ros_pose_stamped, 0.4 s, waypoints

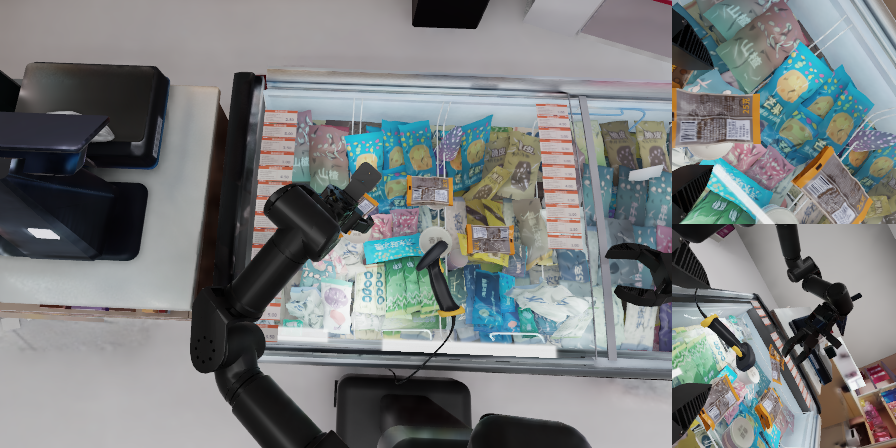R 386 -297 191, 8 98 -19, 88 -16 -45, 86. L 537 222 71, 38 -23 -90, -64 -77 -8, 86. Camera 237 247 1078, 24 1 -97, 4 -100 0
right_pose: {position: {x: 0.3863, y: -0.2969, z: 0.1914}, orientation: {x: -0.674, y: -0.374, z: -0.351, w: 0.531}}
right_gripper: {position: 0.0862}
left_pose: {position: {x: 0.5371, y: 0.2224, z: 0.0710}, orientation: {x: 0.913, y: -0.340, z: 0.224, w: 0.040}}
left_gripper: {position: 0.0859}

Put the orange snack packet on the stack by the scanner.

right_pose: {position: {x: 0.3863, y: -0.2968, z: 0.1913}, orientation: {x: -0.675, y: -0.373, z: -0.350, w: 0.532}}
right_gripper: {position: 0.0860}
left_pose: {position: {x: 0.5472, y: 0.2150, z: 0.0060}, orientation: {x: 0.919, y: -0.331, z: 0.197, w: 0.079}}
left_gripper: {position: 0.0858}
